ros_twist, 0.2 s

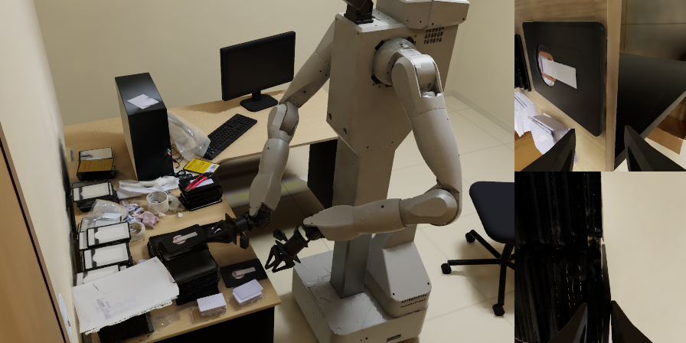R 678 124 110, 97 24 1, 0 -4 100, 19. L 497 258 25, 71 -4 -71, -71 -1 -71, 39. Base. Head 0 50. Camera 1001 1488 1349, -28 -77 -56, -94 34 0

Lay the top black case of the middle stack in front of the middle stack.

right_twist: {linear: {x: 0.003, y: 0.012, z: 0.019}, angular: {x: 0.02, y: -0.02, z: 0.02}}
right_gripper: {position: 0.003}
left_twist: {linear: {x: -0.030, y: 0.136, z: 0.077}, angular: {x: 0.01, y: -0.05, z: 0.02}}
left_gripper: {position: 0.040}
cmd_vel: {linear: {x: 0.000, y: 0.000}, angular: {z: 0.00}}
head: {pan: 0.00, tilt: 0.00}
